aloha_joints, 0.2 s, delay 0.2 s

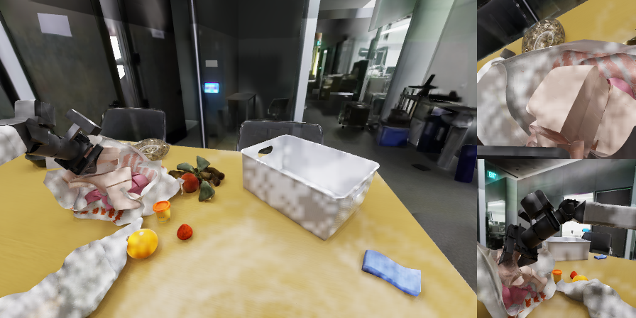R joints 38 115 118 -40 16 44, 443 327 155, 78 27 -57, -1 -90 -44, 57. Camera 109 -324 454, 83 32 -45, 36 -93 0
[0.666, 2.000, 2.065, -0.693, 0.272, 0.760, 0.77]

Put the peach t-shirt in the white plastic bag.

[0.707, 1.946, 2.104, -0.767, 0.302, 0.724, 0.78]
